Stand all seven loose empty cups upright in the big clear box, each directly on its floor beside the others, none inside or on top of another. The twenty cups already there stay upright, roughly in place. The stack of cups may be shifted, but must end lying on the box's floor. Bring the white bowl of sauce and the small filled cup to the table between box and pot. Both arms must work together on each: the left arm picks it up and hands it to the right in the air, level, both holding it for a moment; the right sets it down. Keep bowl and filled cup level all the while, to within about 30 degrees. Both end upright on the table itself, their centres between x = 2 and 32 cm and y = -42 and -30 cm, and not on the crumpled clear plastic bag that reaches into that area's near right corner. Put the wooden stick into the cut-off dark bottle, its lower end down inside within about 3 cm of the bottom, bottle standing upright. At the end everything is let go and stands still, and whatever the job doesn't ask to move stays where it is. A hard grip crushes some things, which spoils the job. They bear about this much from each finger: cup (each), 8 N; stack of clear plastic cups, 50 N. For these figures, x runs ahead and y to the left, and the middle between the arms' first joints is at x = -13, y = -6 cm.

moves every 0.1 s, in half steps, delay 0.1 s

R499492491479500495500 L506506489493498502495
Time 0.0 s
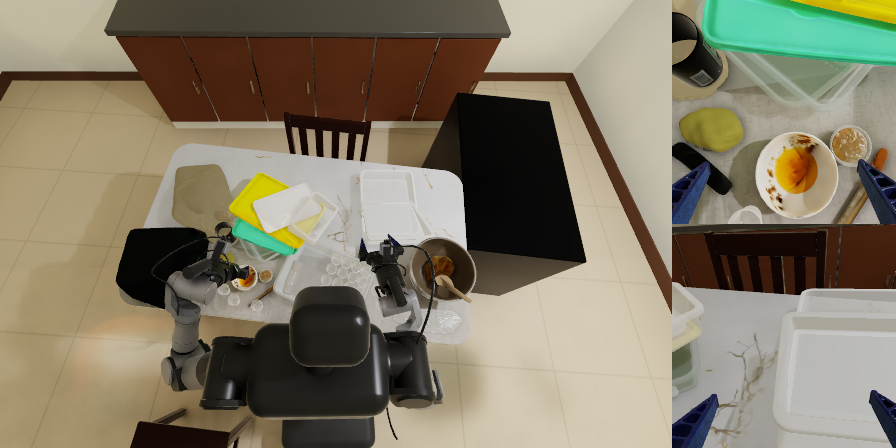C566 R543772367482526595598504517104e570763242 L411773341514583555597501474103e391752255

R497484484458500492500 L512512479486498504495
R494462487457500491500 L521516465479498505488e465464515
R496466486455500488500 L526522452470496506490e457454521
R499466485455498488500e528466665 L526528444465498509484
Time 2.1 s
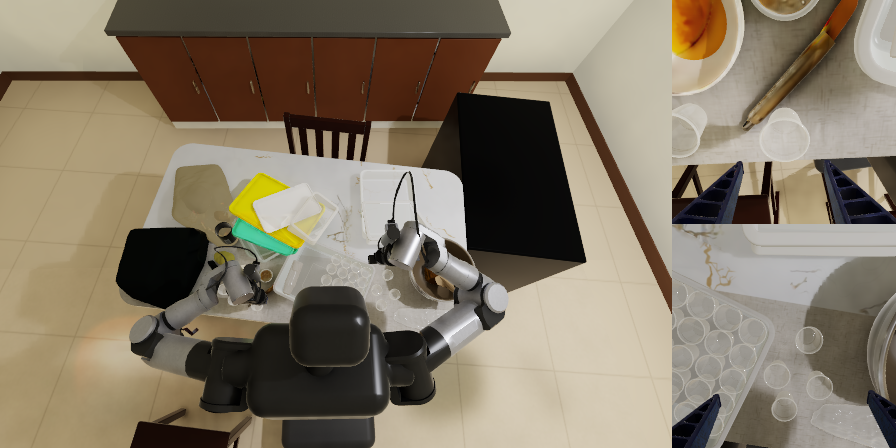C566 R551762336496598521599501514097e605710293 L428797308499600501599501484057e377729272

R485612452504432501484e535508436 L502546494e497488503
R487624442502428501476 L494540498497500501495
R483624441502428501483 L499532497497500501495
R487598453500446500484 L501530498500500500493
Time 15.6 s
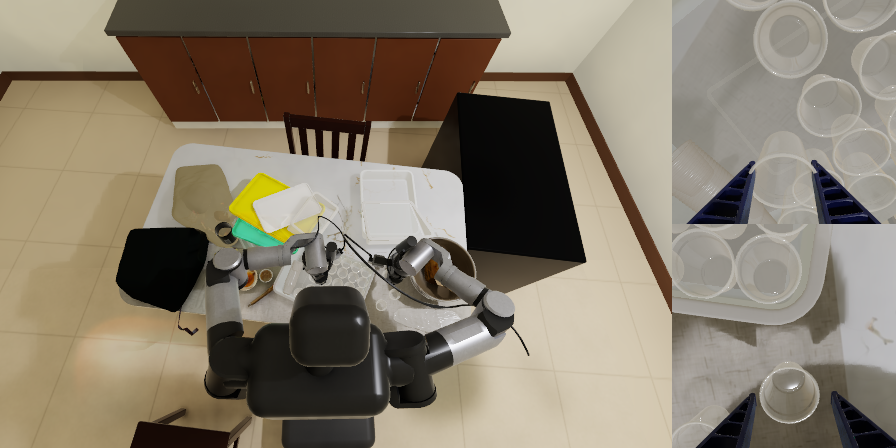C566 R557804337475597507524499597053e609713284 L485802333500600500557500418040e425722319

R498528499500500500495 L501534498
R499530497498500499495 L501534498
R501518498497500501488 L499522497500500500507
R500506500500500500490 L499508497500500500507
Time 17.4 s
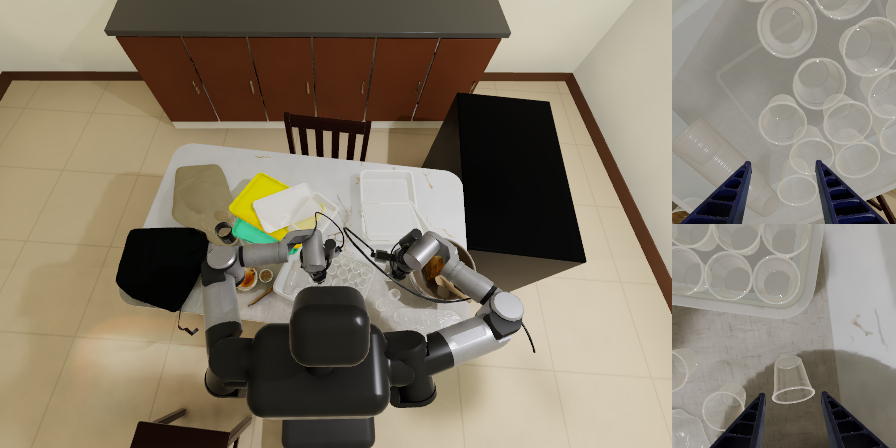C566 R557787338475597506525500597040e611704284 L483790333500600500557500418046e423716320

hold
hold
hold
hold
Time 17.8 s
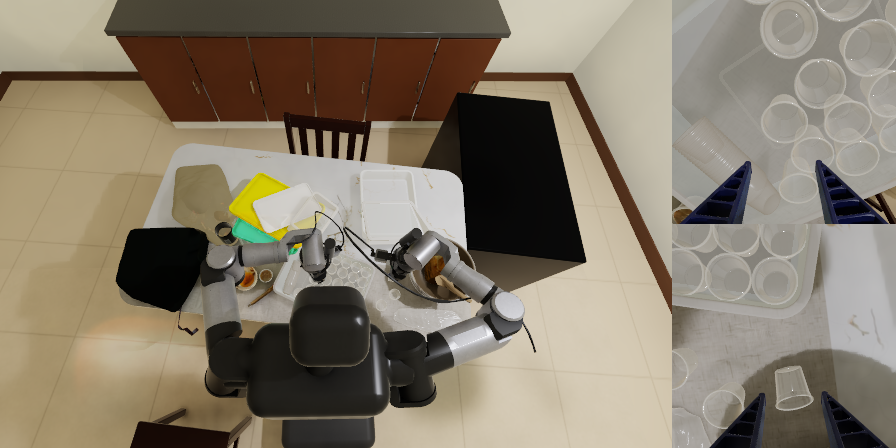C566 R557787338475597506524500597040e611703283 L483790333500600500557500418046e422716319

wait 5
R498500489500496500500 L476500496500506500500
R495500477500490500500 L453500494500510500500
R493500459500482500505 L420502486500514500500
R488500449500476500505 L395502484498520499500
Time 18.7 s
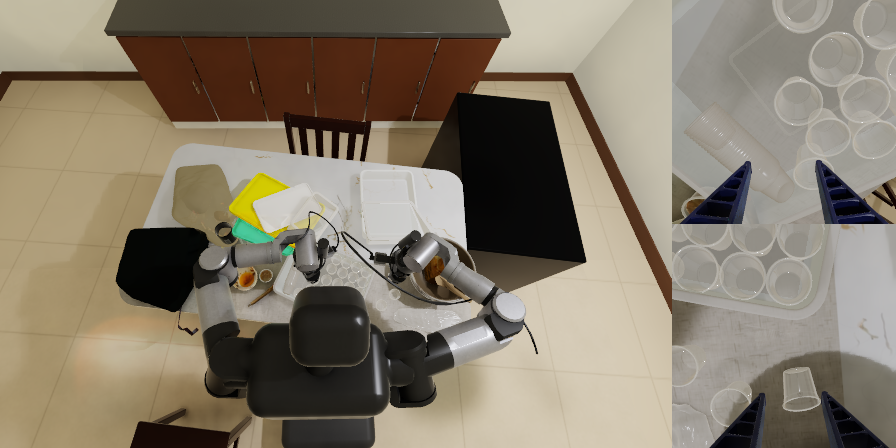C566 R556787333475597504517500599041e612702282 L473790332500600501551501414046e413714316

R483502435500470500510 L381502481498522499500
R482502426500466500507 L380502481500522500500
R483508424500464500510 L378504480500522500506
R482516426500462500507 L380504481498522499506
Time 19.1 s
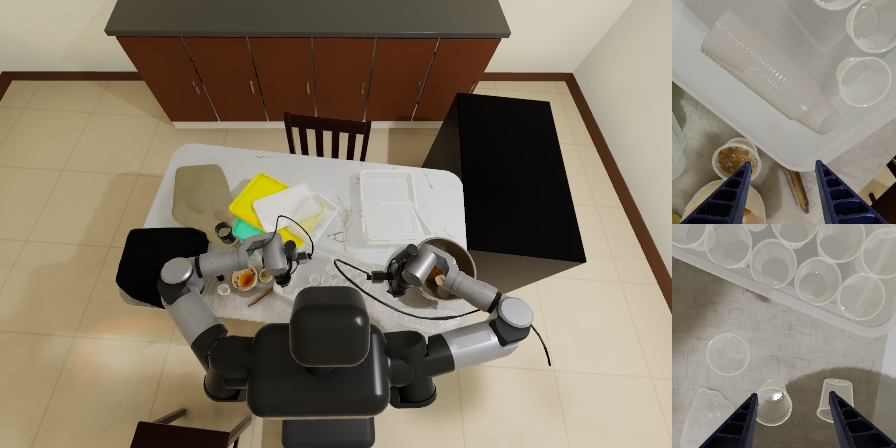C566 R552788318474597498492500600053e613699278 L446790329499600501536501407049e392708304

R487526436500478500500 L378502480498522499505
R488532449 L378502480500522500500
R492528463 L378504480500522500500
R494522475 L378504480498522499500
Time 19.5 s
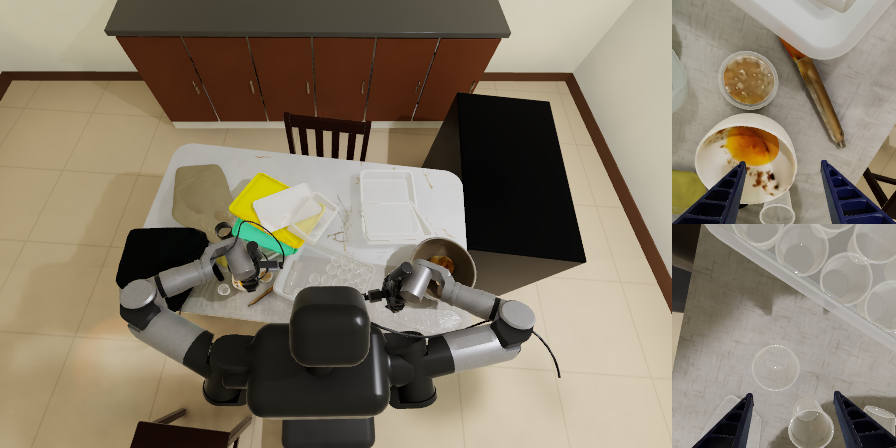C566 R549793308475597496483500598056e614699275 L420790326500600501517501401053e377699287

R498512489 L379510482500518500500e469460421
R498504493 L380516485500516500500e479466433
L414522486498508499500
L441526492
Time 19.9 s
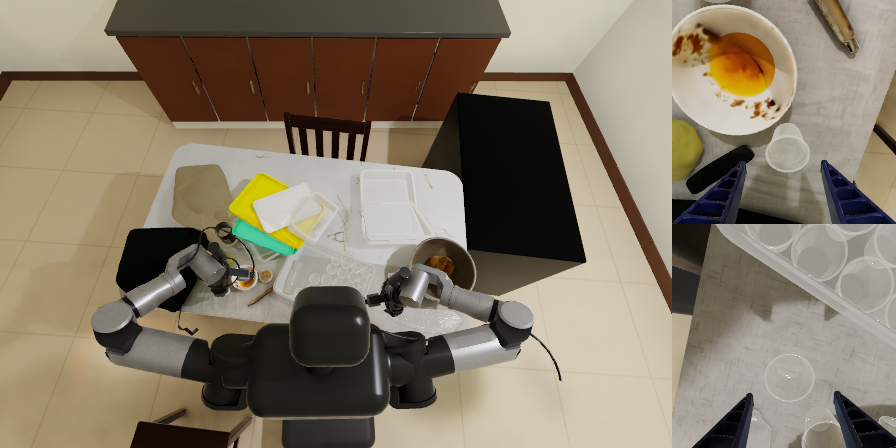C566 R549794306475597496482500598056e614700275 L397792323500600501505501400053e372692274

L475520493
L491508497
hold
hold
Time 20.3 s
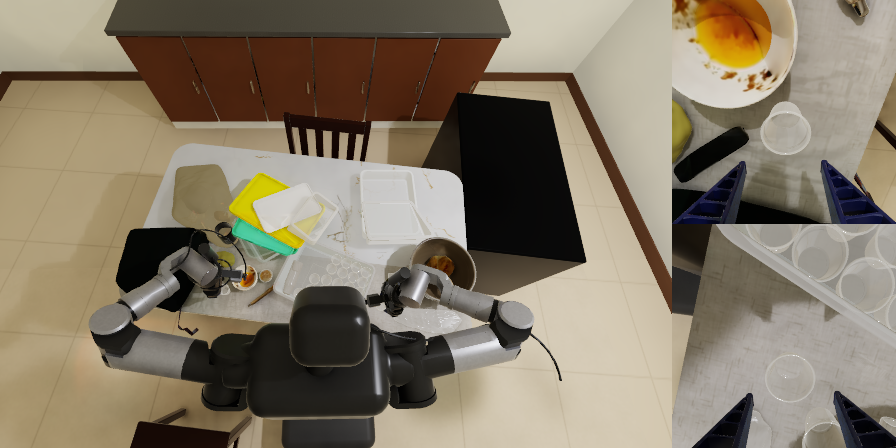C566 R549795306474597496483500598056e614701275 L393795323500600500505500400053e371691272

L503502499
L503502499
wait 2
R498522499
R496542499
R494550494
R497550497
R497544497498502499492
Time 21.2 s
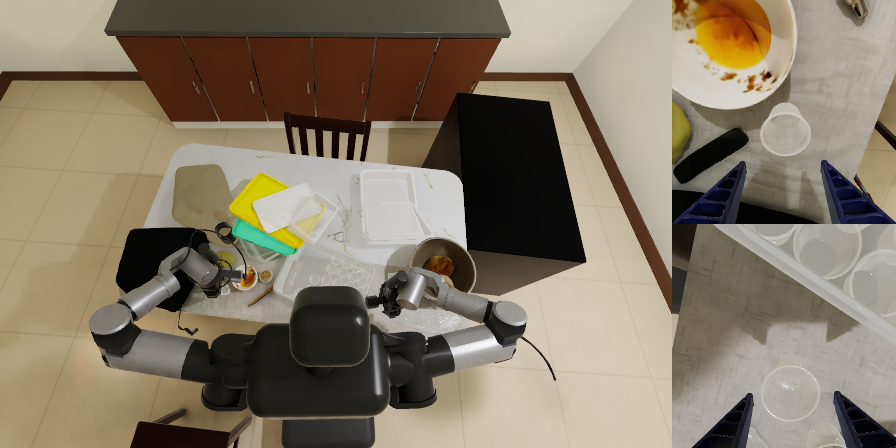C566 R548804306475597496482499598056e613707275 L393795323500600500505500400053e371691272

R499538497498502499492
R501522498500500500485
R500506500500500500489
R500500500500500500494
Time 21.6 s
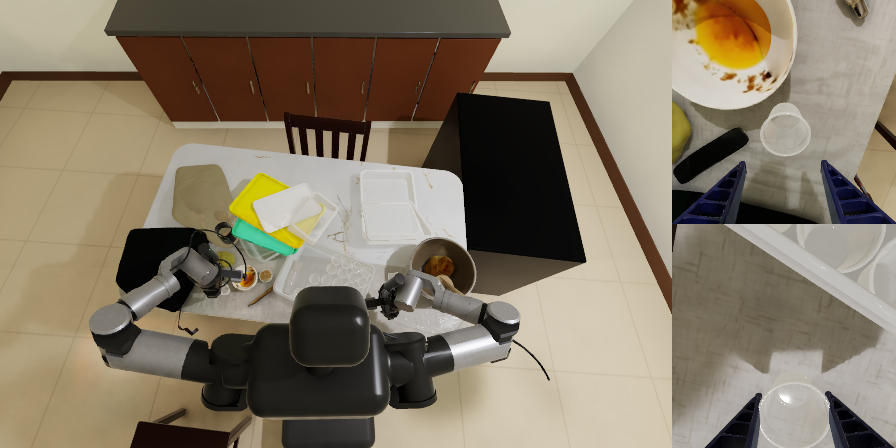C566 R548809306475597496483500599041e613711276 L393795323500600500505500400053e371691272

hold
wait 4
R498478499
R497456501
R497424508
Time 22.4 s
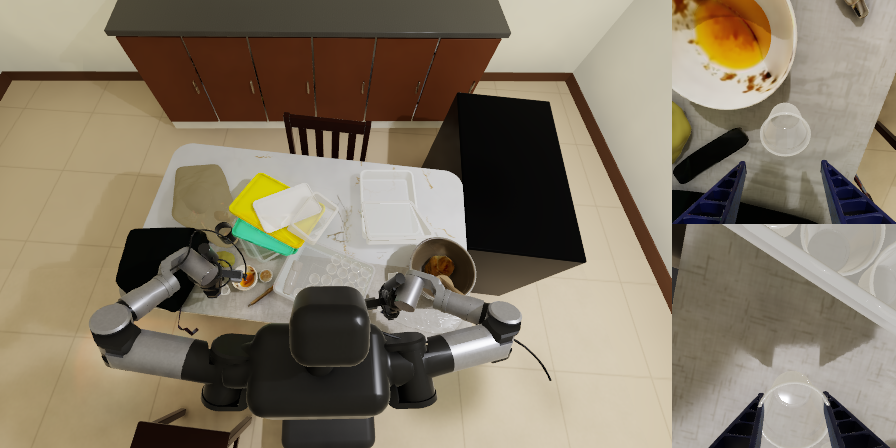C566 R548805305475597495483500599041e613707276 L393795323500600500505500400053e371691272

R495404507
R494418511
R492440510
R496470505
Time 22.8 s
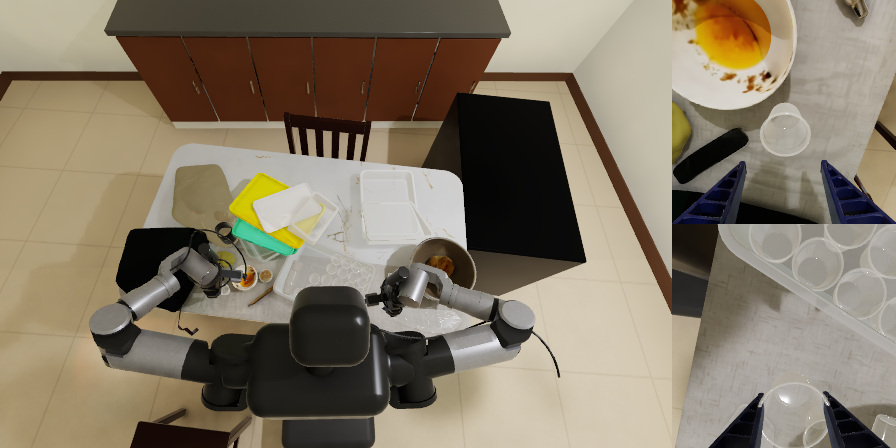C566 R547788306475597495483500599041e614698275 L393795323500600500505500400053e371691272

R501490504
hold
hold
hold
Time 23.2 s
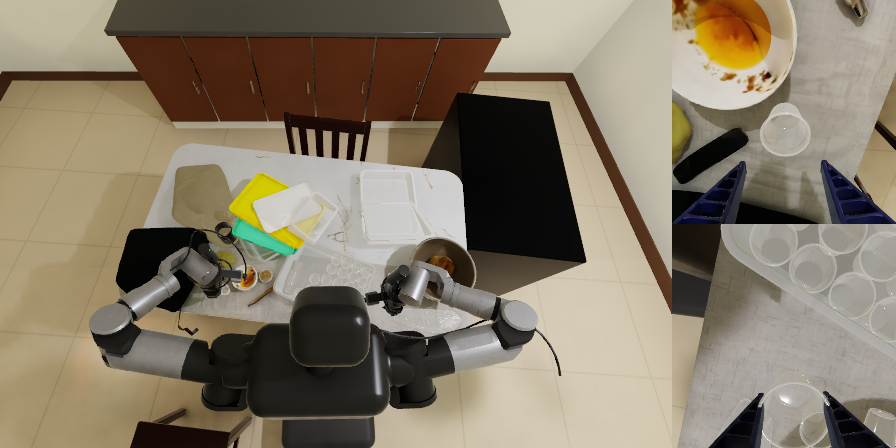C566 R547787306475597496483500599041e613699278 L393795323500600500505500400053e371691272

R476500515500508500500
R452500528500518500500
R417500547501532503500
R396500559500542500500
R384500565500542500500
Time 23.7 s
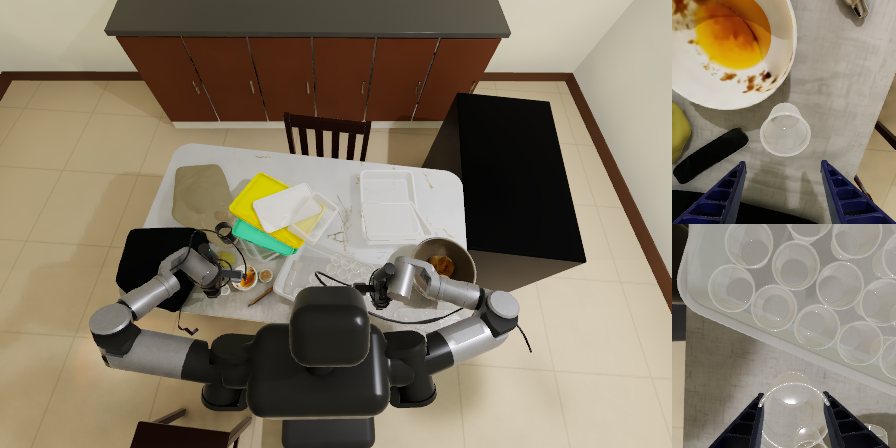C566 R532787315475597501508501600041e605711290 L393795323500600500505500400053e371691272

R382500569502544501500
R383500567502546501500
R383500567500546500500
R383502567500546500500
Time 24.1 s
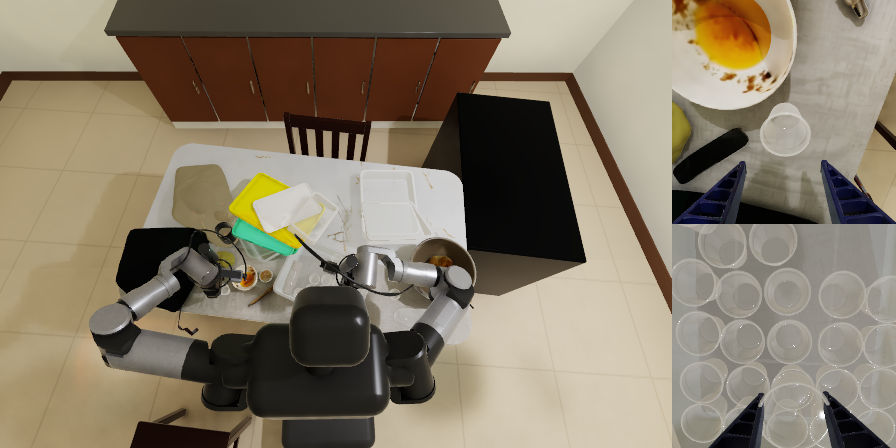C566 R506787329476597511542501591041e581724309 L393795323500600500505500400053e371691272

R385502567501548498500
R388506564501546498500
R390510565501544498500
R422522547499526497500
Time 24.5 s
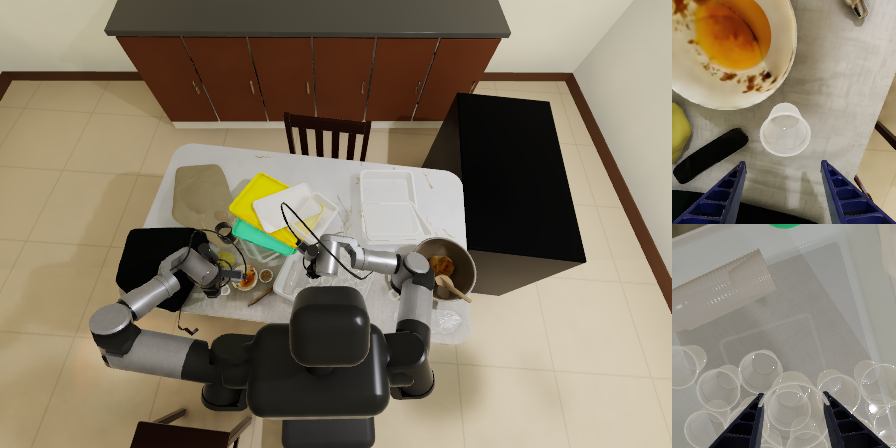C566 R482789343481597518571500571041e557727318 L393795323500600500505500400053e371691272

R448528533500510500500e442488507
R479518518e477488505
R496504505
hold
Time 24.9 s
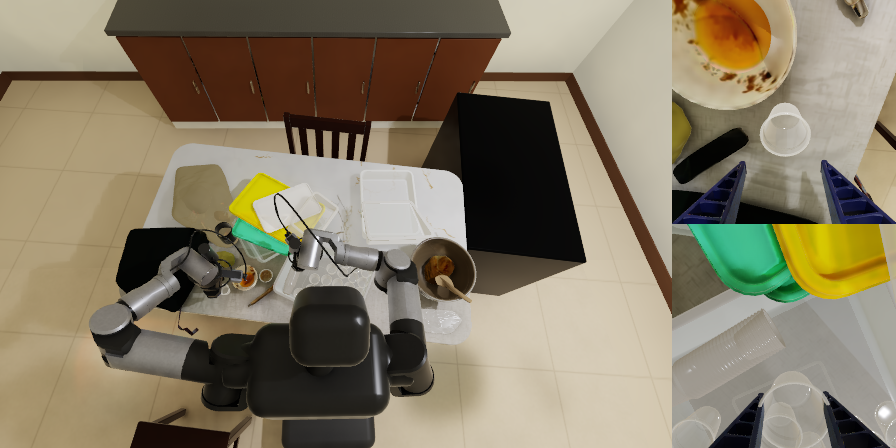C566 R475792347482596519574500567041e547726319 L393795323500600500505500400053e371691272

hold
R499520502 L501512498
R497538501 L501526498
R501546498 L501538498
R501544498 L498542499
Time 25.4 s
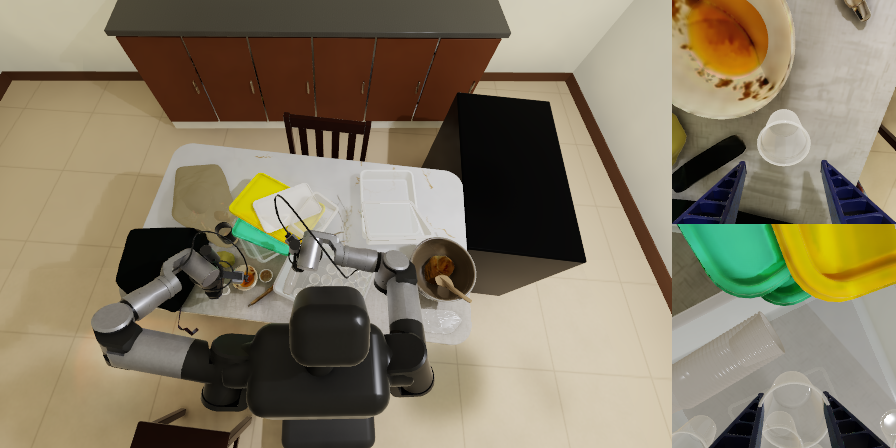C566 R475798347482596519574500567041e546728318 L394800322500600500505500400053e372694273

R501540498 L499538497
R501538498 L496532499
R501536498 L496528501500500500494
R501534498 L496526501500500500494
